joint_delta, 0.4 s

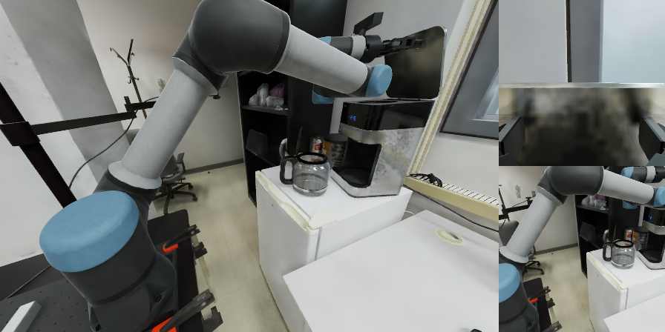R joints -177 -48 62 -192 -116 1, 887 65 511, 92 -40 -3, -40 -92 0, 85. Camera 162 -291 416, 35 84 -42, 91 -41 -7

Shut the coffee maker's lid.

R509471551490491508499
